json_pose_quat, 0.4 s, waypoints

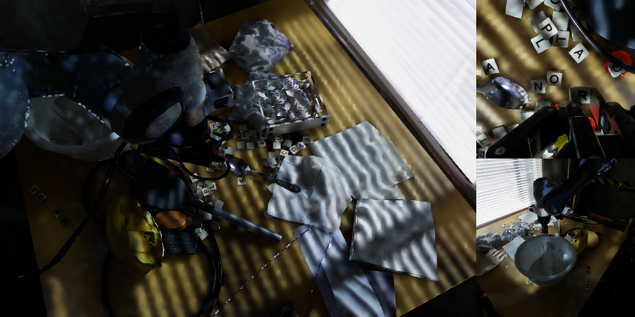R 688 -64 52, -1 -1 -100, -44 90 0, 17. Camera 465 -397 768, 34 31 -89, 64 -77 -3
{"arm": {"position": [0.688, -0.064, 0.052], "rotation": [0.006, 0.226, -0.974, 0.003], "gripper": 0.017}}

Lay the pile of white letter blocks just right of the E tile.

{"arm": {"position": [0.561, -0.101, 0.143], "rotation": [0.000, 0.163, -0.987, 0.000], "gripper": 0.000}}
